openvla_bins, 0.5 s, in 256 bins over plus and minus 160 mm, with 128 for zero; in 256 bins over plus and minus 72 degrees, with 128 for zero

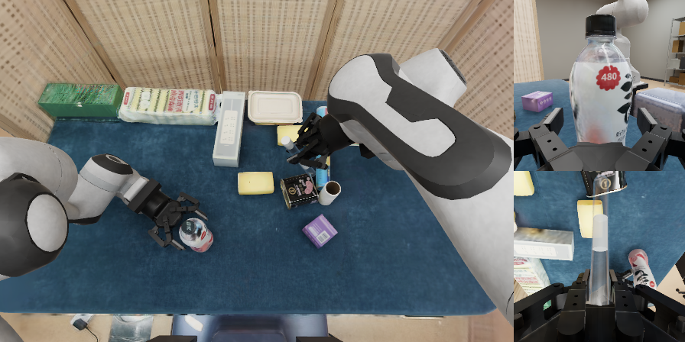R 87 -40 642, -59 33 74, 1 92 -40, 20. L -164 162 736, 83 52 -21, -56 76 -33, 85. Camera 850, 2 -39 -92

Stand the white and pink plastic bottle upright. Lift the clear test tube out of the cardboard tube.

128 128 128 128 128 128 0 101 70 110 132 112 127 150
